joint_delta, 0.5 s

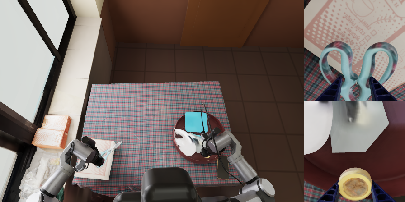R joints -22 -60 20 -104 -60 89 -80, 317 -345 84, 6 4 -100, 32 -95 -2, 44. L joints -14 66 -15 -114 67 84 -72, 312 315 117, 5 -7 -100, 79 62 0, 40. Camera 52 28 1324, 47 -3 -88, -4 -100 1

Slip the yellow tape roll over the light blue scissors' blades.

R613463403341463423511456 L438465453519504504593460
